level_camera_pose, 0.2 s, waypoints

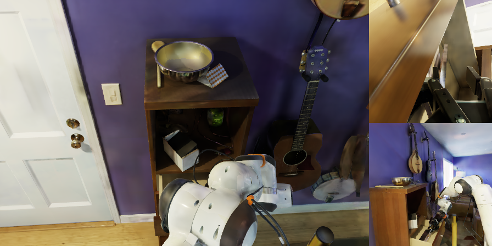R 75 1029 670, -86 44 27, -33 -87 36, 42. Camera 1212, 1 69 73, 100 -1 0
R519757418414544527467413536042

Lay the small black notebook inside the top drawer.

R524751415414544527466413535032
